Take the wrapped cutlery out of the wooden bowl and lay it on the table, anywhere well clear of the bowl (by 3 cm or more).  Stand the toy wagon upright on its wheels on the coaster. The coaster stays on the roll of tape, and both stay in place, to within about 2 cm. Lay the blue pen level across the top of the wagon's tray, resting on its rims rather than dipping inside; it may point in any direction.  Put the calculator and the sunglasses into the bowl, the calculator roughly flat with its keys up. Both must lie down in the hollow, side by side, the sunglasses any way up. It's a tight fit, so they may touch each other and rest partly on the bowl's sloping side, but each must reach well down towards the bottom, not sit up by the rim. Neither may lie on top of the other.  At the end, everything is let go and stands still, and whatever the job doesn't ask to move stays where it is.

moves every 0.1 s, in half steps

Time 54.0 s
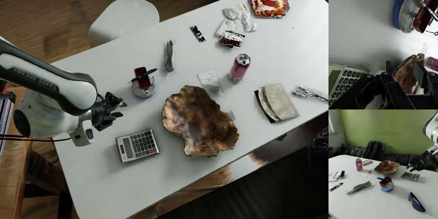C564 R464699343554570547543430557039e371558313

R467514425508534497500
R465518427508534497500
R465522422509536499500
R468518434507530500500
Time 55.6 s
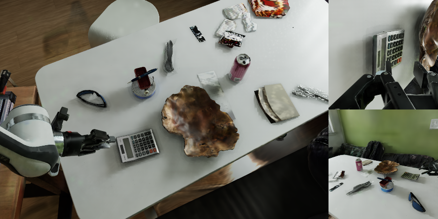C564 R455708317573564526560423522039e372559307

R482522474500510503500
R482520478500506503500
R486518483
R485516486
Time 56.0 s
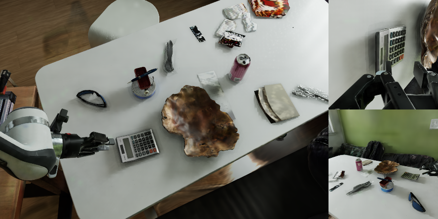C564 R455708316573563525560422520039e373559306

R486516488
R485514489
R485514489
R489514491
R491510494
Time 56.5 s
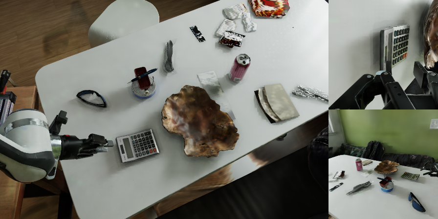C564 R453710314573564524561423520039e373559306

R496506498
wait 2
R502498503
R502498503
R502498503
R502498503
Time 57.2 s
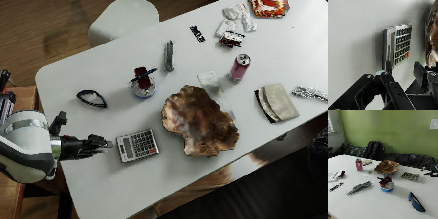C564 R453711314573564524561423520039e373560306

hold
hold
hold
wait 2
R506520498503500490500
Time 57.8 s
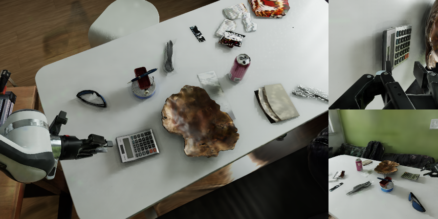C564 R453710315573564524561423520039e374560305

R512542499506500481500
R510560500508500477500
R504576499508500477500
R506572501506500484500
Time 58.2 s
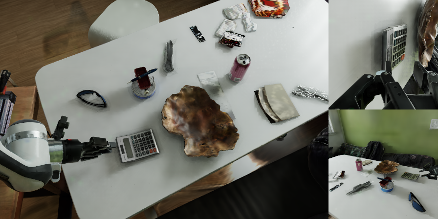C564 R455715315580553526551415517039e381565302

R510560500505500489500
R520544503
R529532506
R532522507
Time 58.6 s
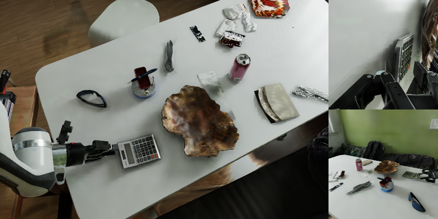C564 R457721315582550527548414516039e388571299

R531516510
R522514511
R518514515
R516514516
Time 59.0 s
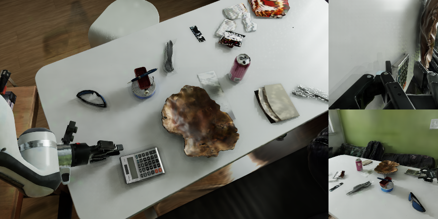C564 R461722315583549526546413516039e389573299

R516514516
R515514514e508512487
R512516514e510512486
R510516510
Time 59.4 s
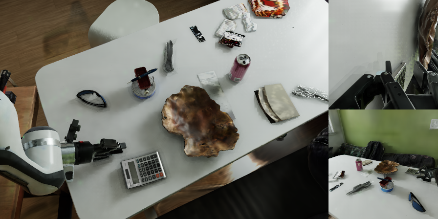C564 R464721317583548527546412516039e390574299

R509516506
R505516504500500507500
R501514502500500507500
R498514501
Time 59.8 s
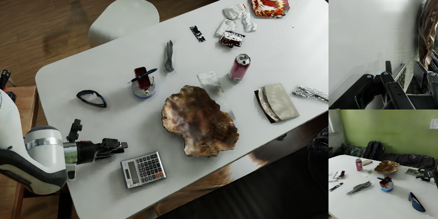C564 R465722318583549527546413516039e391574299

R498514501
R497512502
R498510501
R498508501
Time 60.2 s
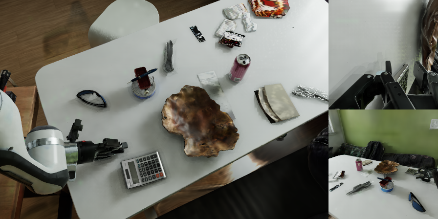C564 R465723318582550527548414516039e391574298

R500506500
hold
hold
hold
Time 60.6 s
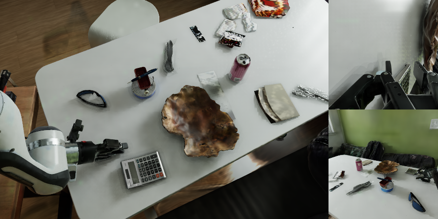C564 R465724318582551527548414515039e391575298

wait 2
R476482487
R454468476
R446462472
R445454450
R450448433
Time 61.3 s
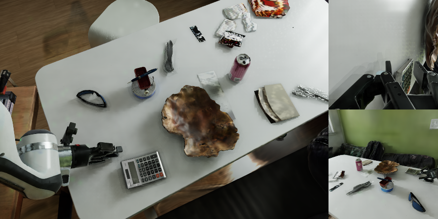C564 R459723313581552526550415517039e388573296

R459452436
R476462428504502495500
R491470425507502495500
R497476443507502495500
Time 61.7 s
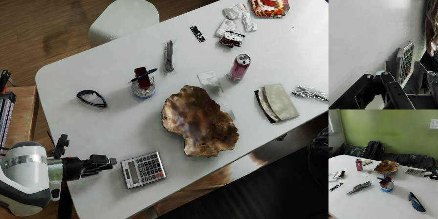C564 R456720301581553525549415518039e384570292

R507482444508502497500
R514486444509500496500
R527496462509500496500
R537508479508500497500
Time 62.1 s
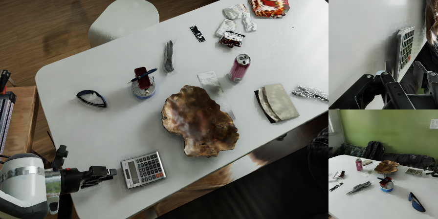C564 R458719292582552525548414518039e384570290

R536516499508500497500
R534522513507498500500
R533522519507498500500
R532520521507500500500
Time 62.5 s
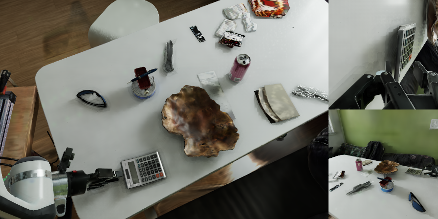C564 R463721292582551525548414518039e386573288

R533516519507500500500
R532512517506502501500
R524508513506502501500
R522506511507502503500
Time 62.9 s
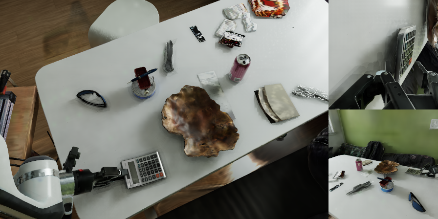C564 R466723294582550526547413518039e389576288

R520504511507502503500
R520504511505504504500
R520504511504502502500
R518502512504502502500
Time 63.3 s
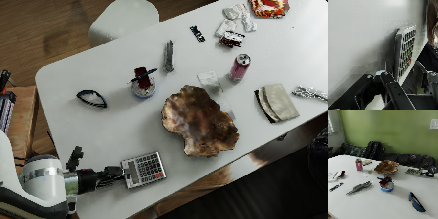C564 R469723294582550526547414518039e390576289

R515502511506502501500
R514502510507504503500
R510502508507504503500
R507502507505504504500
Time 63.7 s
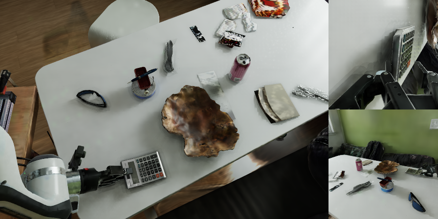C564 R470723295582550527547413518039e390577289

R505502507504502502500
R503502508
R503502508
R502502506504502502500
R502502506
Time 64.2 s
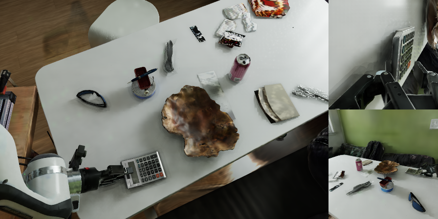C564 R471723295582550527547413517039e390577289

hold
hold
R499500496
R499500496
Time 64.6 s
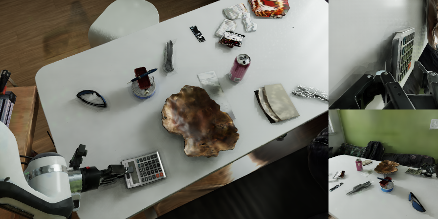C564 R471724296582550527548414516039e391577290

hold
hold
hold
hold
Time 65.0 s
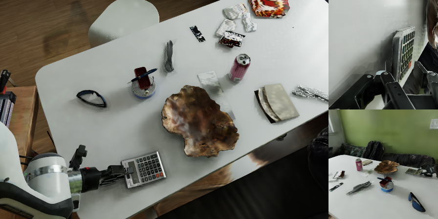C564 R471724295582551526548414516039e391577290

R500498500500500500462
R500498500500500500462
R500498500500500500465
R500498500500500500475
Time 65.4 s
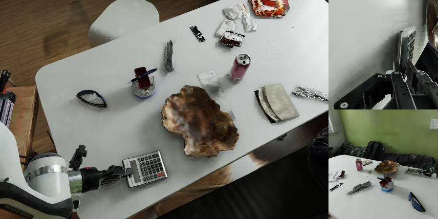C564 R471724295582551526548414516014e391577290

R500498500500500500485
R498498501500500500489
R498498501500500500489
R498500501500500500489
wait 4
R502476503
R508452504
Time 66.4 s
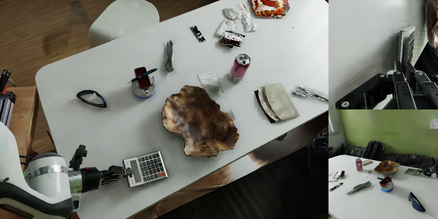C564 R471723295582550526548414515011e390576291

R512414511
R512382516500498503490
R519360538500496503491
R528348556500492503491
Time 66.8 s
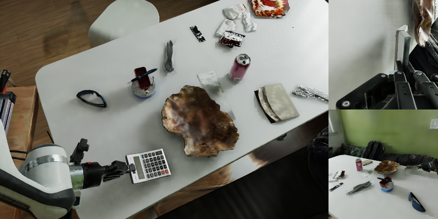C564 R476710297582552526549414516009e384569295

R538372571500490500491
R541402576500488500491
R544432577500486500491
R537460552500490500491
